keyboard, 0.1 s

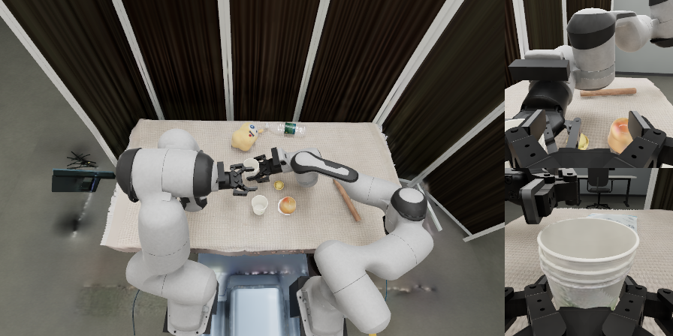R 12 1060 620, -95 31 -10, -10 1 99, 61. L 34 982 542, 98 10 14, 14 0 -99, 85. Camera 1134, 2 86 52, 100 -3 0

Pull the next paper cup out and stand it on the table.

L> a12 r2 w18
